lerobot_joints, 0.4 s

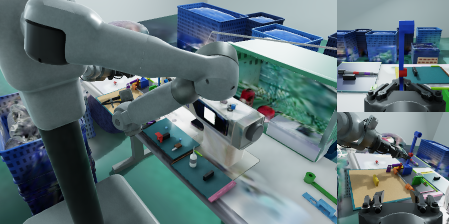R joints 11 48 -112 120 42 14 43, 318 69 123, 48 79 -37, 88 -42 23, 58. L joints -2 -26 92 -105 -70 -36 -50, 506 301 107, 95 -1 -31, -1 -100 0, 10. Camera -124 -763 711, 50 65 -58, 80 -61 0
{"right_j1.pos": 10.9, "right_j2.pos": 48.2, "right_j3.pos": -111.6, "right_j4.pos": 119.6, "right_j5.pos": 41.6, "right_j6.pos": 14.4, "right_j7.pos": 43.2, "right_grip.pos": 65, "left_j1.pos": -1.5, "left_j2.pos": -25.9, "left_j3.pos": 92.3, "left_j4.pos": -105.1, "left_j5.pos": -70.1, "left_j6.pos": -35.6, "left_j7.pos": -50.0, "left_grip.pos": 11}

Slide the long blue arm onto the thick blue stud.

{"right_j1.pos": 10.9, "right_j2.pos": 48.2, "right_j3.pos": -111.6, "right_j4.pos": 119.6, "right_j5.pos": 41.6, "right_j6.pos": 14.4, "right_j7.pos": 43.2, "right_grip.pos": 65, "left_j1.pos": 1.2, "left_j2.pos": -24.9, "left_j3.pos": 90.5, "left_j4.pos": -105.9, "left_j5.pos": -68.8, "left_j6.pos": -34.9, "left_j7.pos": -50.2, "left_grip.pos": 6}
